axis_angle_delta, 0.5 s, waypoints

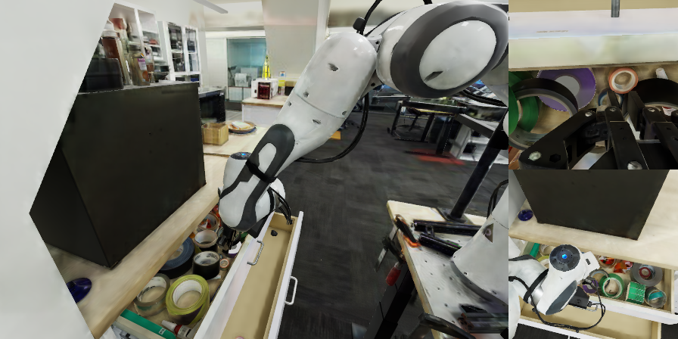R 652 20 -81, 15 4 -99, 5 100 5, 16. Camera 420 471 469, 27 -85 -45, -95 -32 3

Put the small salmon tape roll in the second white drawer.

position: 0.6 0.3 -5.1; rotation: 0.36 -0.93 0.06 5.3; gripper: 1.7
